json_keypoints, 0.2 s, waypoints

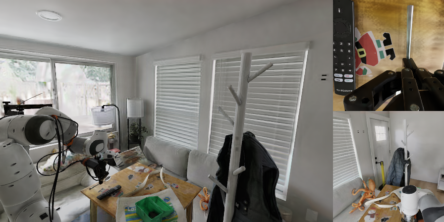R 366 261 36, -3 -1 -100, -23 97 0, 4. Camera -54 -728 668, 71 69 -15, 70 -71 3
{"arm": {"points": [369.6, 262.1, 156.1, 369.0, 249.2, 36.2, 363.5, 272.9, 36.2]}}

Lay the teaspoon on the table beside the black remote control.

{"arm": {"points": [368.0, 267.1, 143.8, 369.7, 257.0, 23.8, 365.5, 276.8, 23.8]}}
